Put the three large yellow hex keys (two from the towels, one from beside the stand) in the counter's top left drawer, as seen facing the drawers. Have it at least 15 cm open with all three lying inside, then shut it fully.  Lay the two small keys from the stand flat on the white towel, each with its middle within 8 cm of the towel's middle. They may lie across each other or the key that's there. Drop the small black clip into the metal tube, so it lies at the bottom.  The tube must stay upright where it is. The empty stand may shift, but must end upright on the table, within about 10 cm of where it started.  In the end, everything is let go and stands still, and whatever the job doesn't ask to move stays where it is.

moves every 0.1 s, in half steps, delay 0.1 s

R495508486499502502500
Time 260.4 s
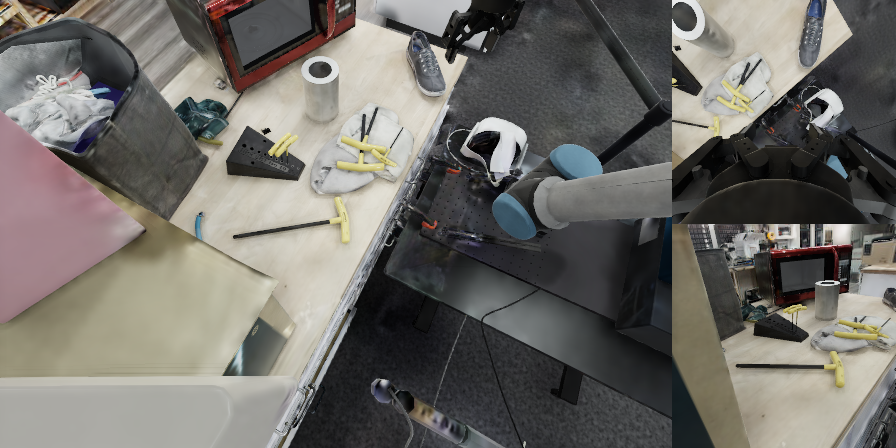C567 R568625398500600502594499535085

R491516476
R477538440497506508500
R468554416493508512500
R458572386491512516493
R456576379490512517493
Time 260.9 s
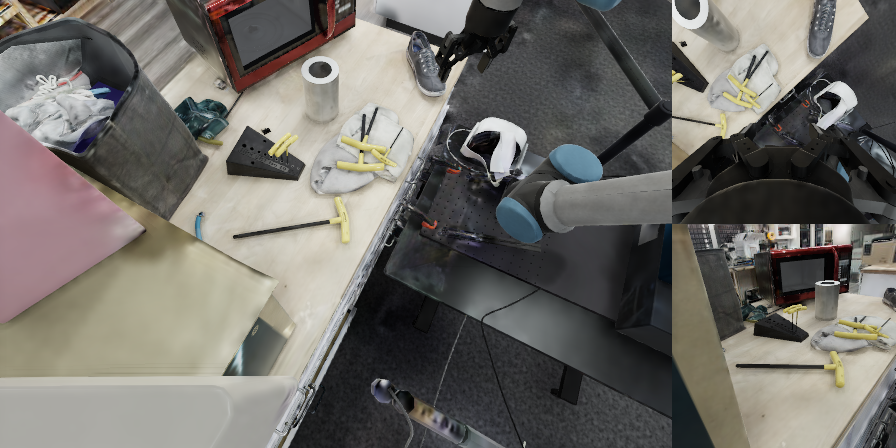C567 R564632387495600500595505531084

R453582370491512516490
R453582370490512517500
R453584370491512516493
R455582371490512517500
R455582371490512517493
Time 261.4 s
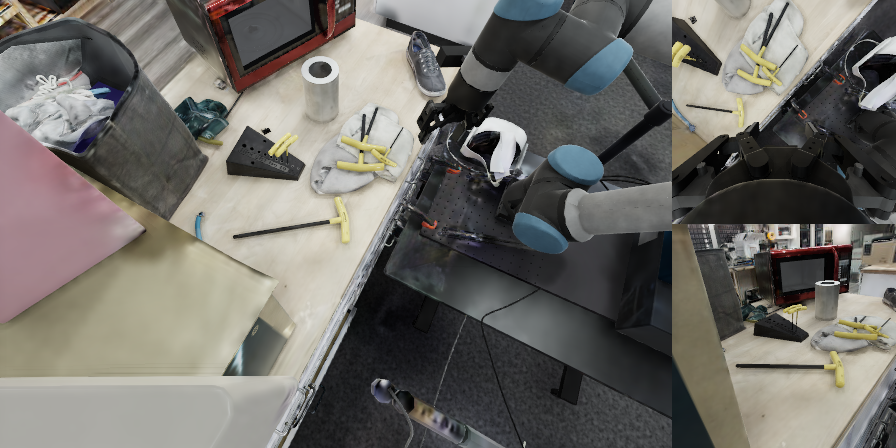C567 R553649359481598494596520521072

R455584371488512516500
R455586371489512514493
R456586369489512514500
R456584369491512516493
R457584370491512516500
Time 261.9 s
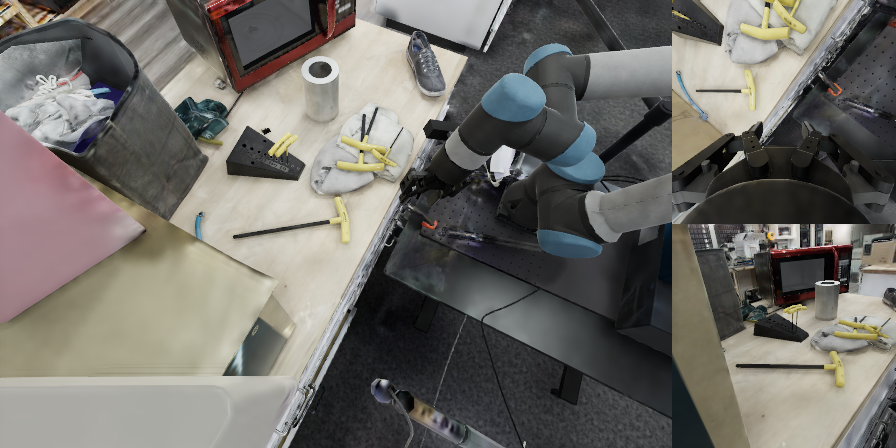C567 R542666331467594489593534510063

R456586372491512516493
R458586373489512514500
R455586374489512514494
R455584374489512514500
R452584374491514516493
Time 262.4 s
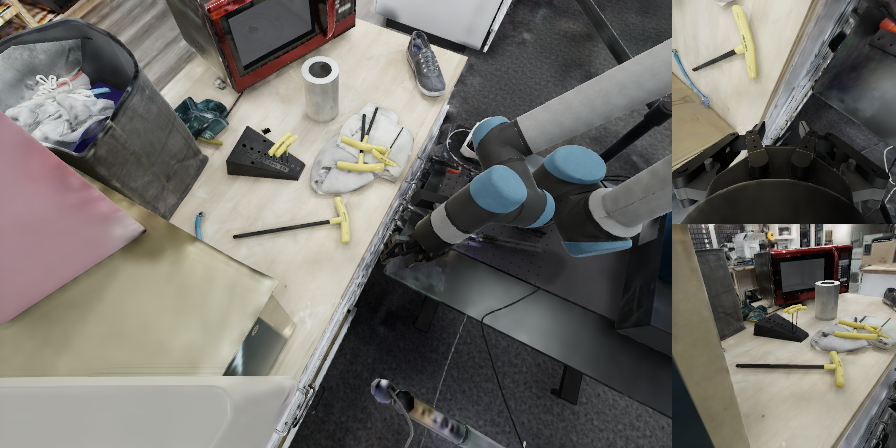C567 R530684302454587485588547499054

R448580376491514516500
R444578375491514516493
R438574376491512516500
R435574376491512516493
R433572377491512516500
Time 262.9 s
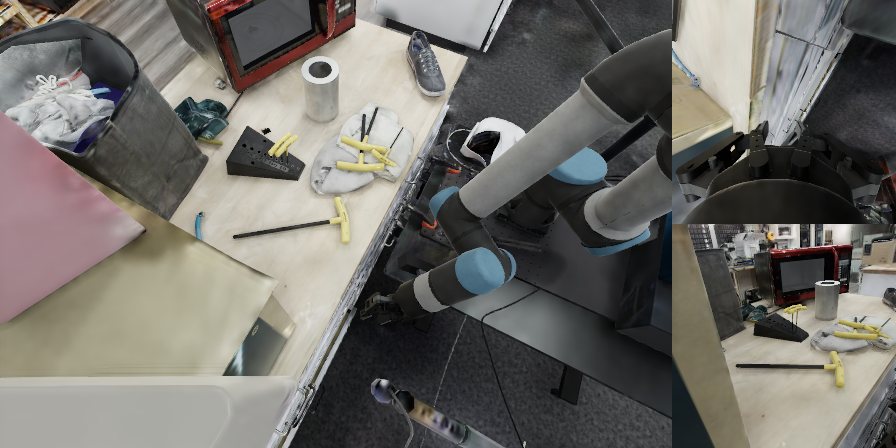C567 R517701274441579484581558486045

R431570378491512516493
R429568379491512516500
R425566381492512517494
R422564381491514516500
R425558391492512514494
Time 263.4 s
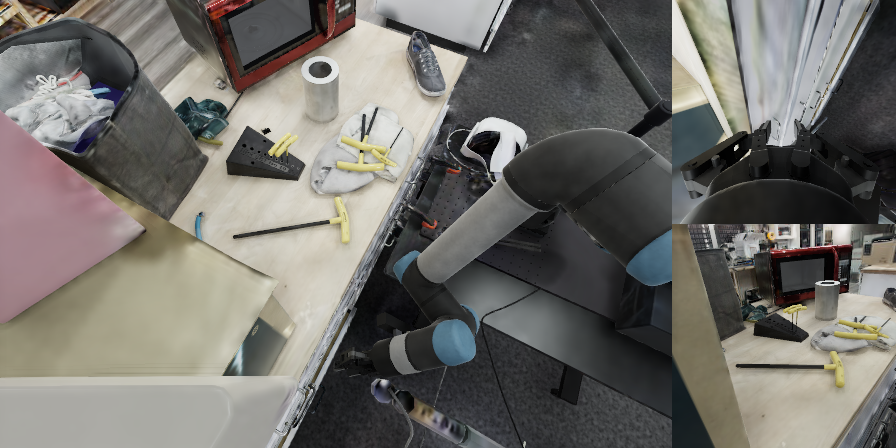C567 R500715247429569485570566474036

R430554400492510514500
R450542430496506509500
R469530452497506508500
R489516482
R499512492
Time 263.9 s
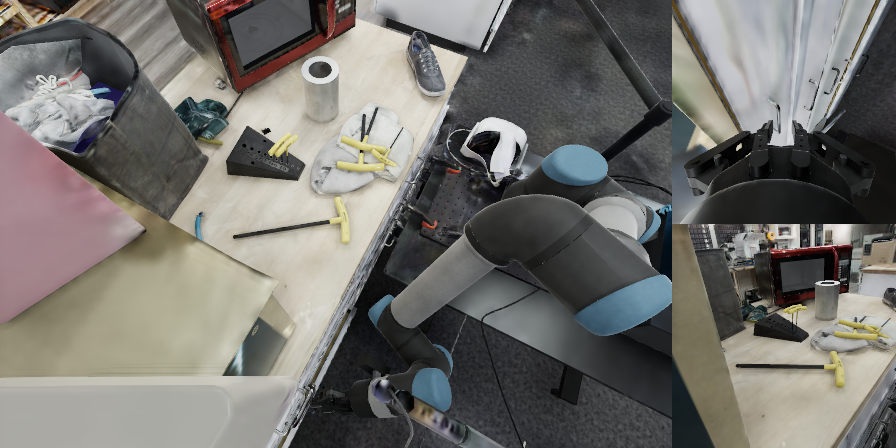C567 R487723229422562487562571466031

R504508501
R504508501
R504508501
R504506501
R503504500
hold
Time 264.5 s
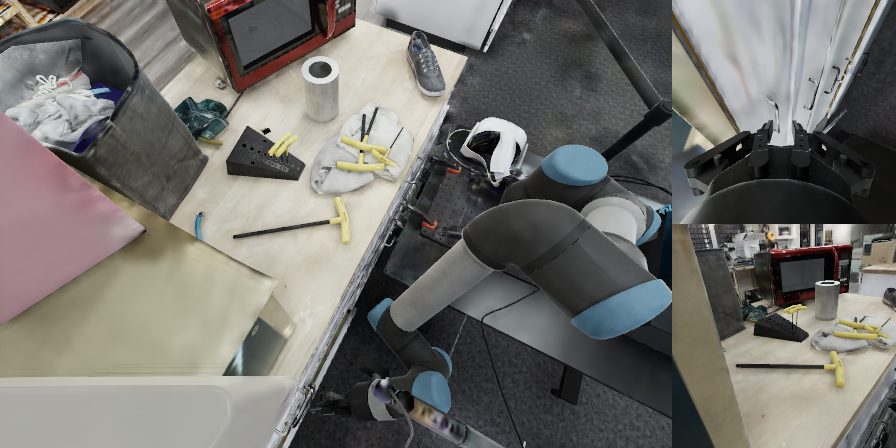C567 R487724229422561487562571466031

hold
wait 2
R486508499
R471514498
R447528498
R432536497
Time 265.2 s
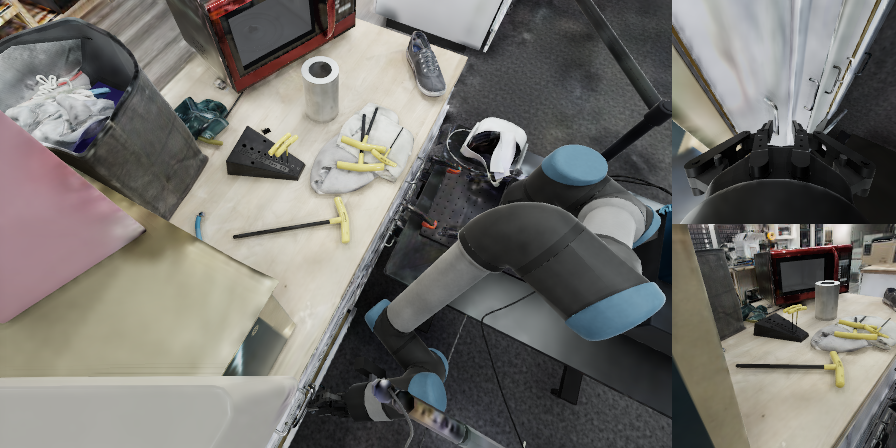C567 R484726228422562487562571466031

R438538496
R455532496
R485520496
R501512496
R523502490
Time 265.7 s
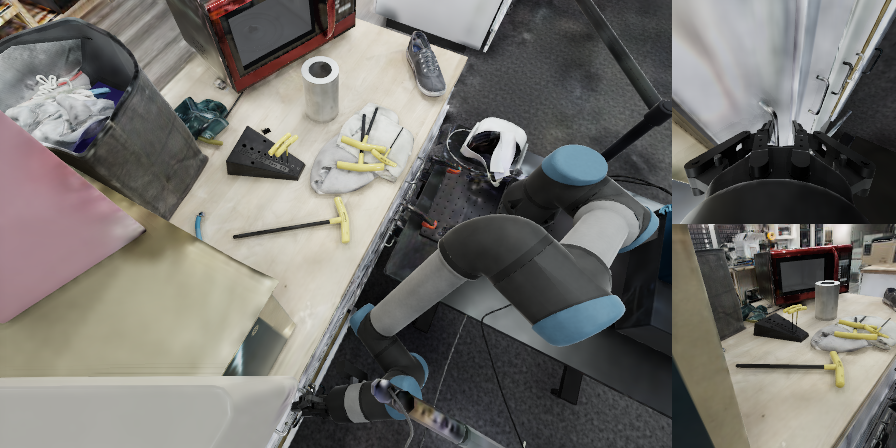C567 R475732227422562487562571466031

R533500482
R556500469
R572500461
R577500458
R572500461
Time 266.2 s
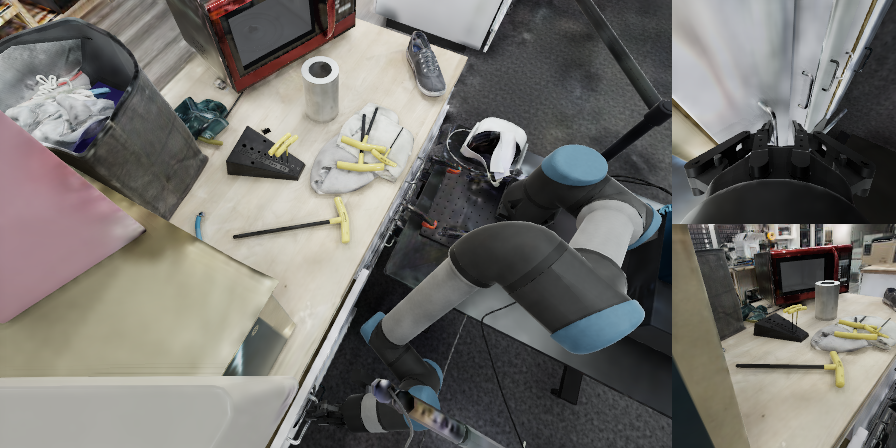C567 R485733222422561487561571466031

R550500473
R534498481
R525488494
R527474500
R541458516
